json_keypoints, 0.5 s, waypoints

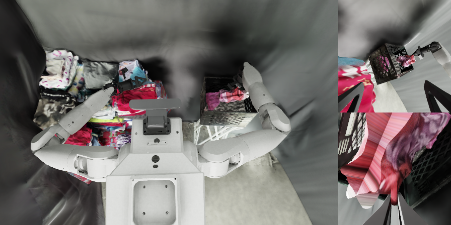R 617 -581 376, 5 -14 -99, 89 45 -2, 9. L 566 108 541, 48 -83 -28, -42 -49 76, 89. Camera -185 -30 1525, 47 -2 -88, -4 -100 0
{"right": {"points": [611.3, -563.8, 494.7, 604.1, -587.2, 376.3, 630.2, -573.9, 375.7]}, "left": {"points": [508.5, 208.1, 574.1, 543.3, 81.2, 582.4, 589.0, 135.2, 499.4]}}

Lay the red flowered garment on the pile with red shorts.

{"right": {"points": [611.1, -524.5, 605.1, 602.9, -531.5, 485.2, 621.1, -523.0, 485.1]}, "left": {"points": [569.1, 28.2, 556.6, 571.3, -99.7, 589.2, 611.7, -77.1, 489.4]}}
